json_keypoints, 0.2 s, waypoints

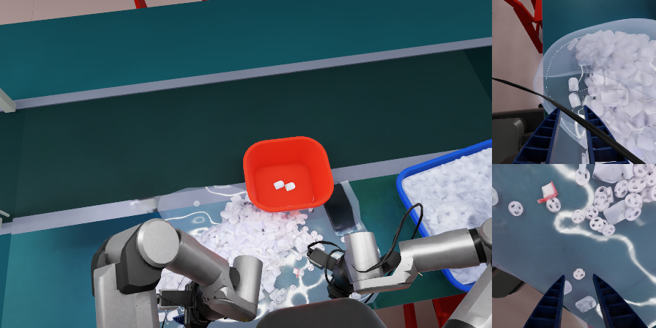R 205 -229 28, 0 0 -100, 71 -71 0, 38. L 205 212 94, 1 64 -77, 99 -9 -7, 30. Camera 120 49 1102, 42 -7 -91, -17 -99 0
{"right": {"points": [204.7, -229.0, 147.9, 184.3, -208.3, 27.9, 225.6, -249.5, 27.9]}, "left": {"points": [203.9, 135.7, 186.1, 229.7, 210.2, 92.2, 179.7, 214.7, 95.5]}}

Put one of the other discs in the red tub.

{"right": {"points": [207.1, -229.2, 139.9, 190.8, -213.2, 19.9, 223.0, -245.3, 19.9]}, "left": {"points": [204.5, 135.3, 186.1, 229.0, 210.2, 92.2, 179.4, 214.2, 95.7]}}
